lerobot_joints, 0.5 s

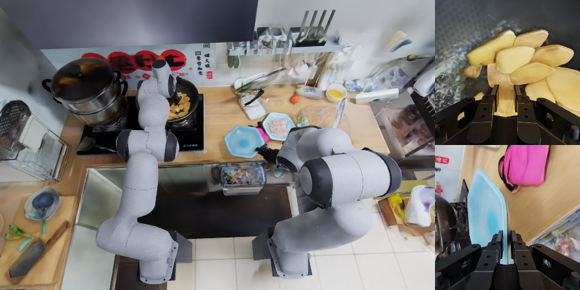R joints 5 1 -2 -158 125 141 -116, 434 -210 462, 59 54 -60, -42 -44 -80, 10. L joints -13 58 16 -63 -17 124 -15, 794 261 442, 9 -3 -100, -43 -90 -1, 20. Camera -85 6 1531, 47 0 -88, -3 -100 -2
{"right_j1.pos": 4.5, "right_j2.pos": 1.3, "right_j3.pos": -1.6, "right_j4.pos": -158.3, "right_j5.pos": 125.3, "right_j6.pos": 141.0, "right_j7.pos": -116.2, "right_grip.pos": 12, "left_j1.pos": -12.8, "left_j2.pos": 57.6, "left_j3.pos": 16.1, "left_j4.pos": -62.9, "left_j5.pos": -17.5, "left_j6.pos": 123.6, "left_j7.pos": -15.0, "left_grip.pos": 24}

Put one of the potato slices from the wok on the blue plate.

{"right_j1.pos": 11.1, "right_j2.pos": 23.7, "right_j3.pos": 2.4, "right_j4.pos": -136.1, "right_j5.pos": 143.4, "right_j6.pos": 141.4, "right_j7.pos": -124.3, "right_grip.pos": 0, "left_j1.pos": -12.8, "left_j2.pos": 57.6, "left_j3.pos": 16.1, "left_j4.pos": -62.9, "left_j5.pos": -17.5, "left_j6.pos": 123.6, "left_j7.pos": -15.0, "left_grip.pos": 0}
